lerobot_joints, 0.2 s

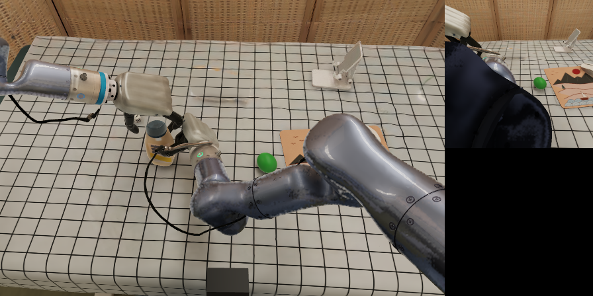R joints 92 -124 21 -55 -1 60 -2, 439 162 74, 4 93 -37, 99 -8 -7, 36, tips -14 97 115, -32 129 141, -36 80 97, -44 81 71, -62 81 66. L joints -73 -74 27 -55 113 65 -24, 438 172 134, -4 4 -100, 19 -98 -5, 70, tips 3 84 133, 18 141 147, 22 76 85, 36 79 71, 53 80 66. Camera 8 -1 699, 56 4 -83, 5 -100 -1
{"right_j1.pos": 91.7, "right_j2.pos": -124.1, "right_j3.pos": 20.9, "right_j4.pos": -54.9, "right_j5.pos": -1.5, "right_j6.pos": 59.5, "right_j7.pos": -2.4, "right_grip.pos": 35, "right_thumb_x.pos": -14.1, "right_thumb_y.pos": 97.1, "right_thumb_z.pos": 115.5, "right_index_x.pos": -32.0, "right_index_y.pos": 128.9, "right_index_z.pos": 140.9, "right_middle_x.pos": -36.0, "right_middle_y.pos": 79.7, "right_middle_z.pos": 97.0, "right_ring_x.pos": -43.9, "right_ring_y.pos": 81.3, "right_ring_z.pos": 71.4, "right_little_x.pos": -62.0, "right_little_y.pos": 81.4, "right_little_z.pos": 66.1, "left_j1.pos": -73.3, "left_j2.pos": -74.3, "left_j3.pos": 27.3, "left_j4.pos": -55.0, "left_j5.pos": 113.4, "left_j6.pos": 65.1, "left_j7.pos": -24.1, "left_grip.pos": 68, "left_thumb_x.pos": 2.9, "left_thumb_y.pos": 84.1, "left_thumb_z.pos": 132.8, "left_index_x.pos": 18.2, "left_index_y.pos": 141.4, "left_index_z.pos": 147.5, "left_middle_x.pos": 22.0, "left_middle_y.pos": 76.2, "left_middle_z.pos": 84.7, "left_ring_x.pos": 35.7, "left_ring_y.pos": 79.5, "left_ring_z.pos": 70.6, "left_little_x.pos": 53.4, "left_little_y.pos": 79.9, "left_little_z.pos": 66.0}

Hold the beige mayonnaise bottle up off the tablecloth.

{"right_j1.pos": 91.7, "right_j2.pos": -124.1, "right_j3.pos": 20.9, "right_j4.pos": -54.9, "right_j5.pos": -1.4, "right_j6.pos": 59.5, "right_j7.pos": -2.4, "right_grip.pos": 0, "right_thumb_x.pos": -14.2, "right_thumb_y.pos": 96.8, "right_thumb_z.pos": 115.9, "right_index_x.pos": -32.0, "right_index_y.pos": 128.9, "right_index_z.pos": 140.9, "right_middle_x.pos": -36.0, "right_middle_y.pos": 79.7, "right_middle_z.pos": 97.0, "right_ring_x.pos": -43.9, "right_ring_y.pos": 81.3, "right_ring_z.pos": 71.4, "right_little_x.pos": -62.0, "right_little_y.pos": 81.4, "right_little_z.pos": 66.2, "left_j1.pos": -72.6, "left_j2.pos": -64.9, "left_j3.pos": 16.7, "left_j4.pos": -85.7, "left_j5.pos": 86.6, "left_j6.pos": 42.9, "left_j7.pos": 3.1, "left_grip.pos": 76, "left_thumb_x.pos": 2.9, "left_thumb_y.pos": 84.3, "left_thumb_z.pos": 132.6, "left_index_x.pos": 18.2, "left_index_y.pos": 141.2, "left_index_z.pos": 147.5, "left_middle_x.pos": 22.0, "left_middle_y.pos": 76.2, "left_middle_z.pos": 84.7, "left_ring_x.pos": 35.7, "left_ring_y.pos": 79.5, "left_ring_z.pos": 70.6, "left_little_x.pos": 53.4, "left_little_y.pos": 79.9, "left_little_z.pos": 66.0}
